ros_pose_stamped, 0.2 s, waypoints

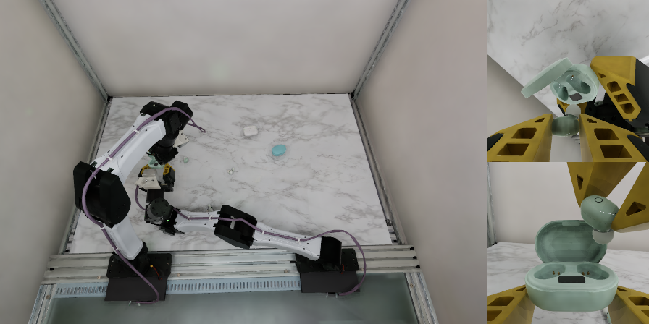R 321 264 106, 99 0 14, -1 -100 9, 57. L 317 250 170, 11 42 -90, -67 -64 -38, 20. Camera -147 -17 938, 50 -2 -87, -3 -100 1
right_pose: {position: {x: 0.3211, y: 0.2635, z: 0.1055}, orientation: {x: 0.656, y: 0.030, z: 0.754, w: 0.031}}
right_gripper: {position: 0.0568}
left_pose: {position: {x: 0.3167, y: 0.2496, z: 0.1700}, orientation: {x: -0.905, y: 0.365, z: 0.028, w: 0.219}}
left_gripper: {position: 0.0200}

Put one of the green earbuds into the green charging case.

right_pose: {position: {x: 0.3201, y: 0.2657, z: 0.1106}, orientation: {x: 0.652, y: 0.027, z: 0.757, w: 0.019}}
right_gripper: {position: 0.0163}
left_pose: {position: {x: 0.3160, y: 0.2506, z: 0.1699}, orientation: {x: -0.906, y: 0.364, z: 0.002, w: 0.215}}
left_gripper: {position: 0.0156}
